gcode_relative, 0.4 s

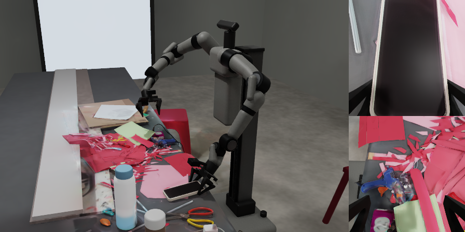R 405 -69 182, 0 63 -77, 100 1 1, 89. L 367 462 18, 64 4 -77, 6 -100 0, 81. Camera 913 1701 841, -32 -88 -34, -94 34 0

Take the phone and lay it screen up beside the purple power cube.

T2 G91 G1 X-1.6 Y-16.1 Z60.5 A-0.1 B0.6 C-2.9 S40.7
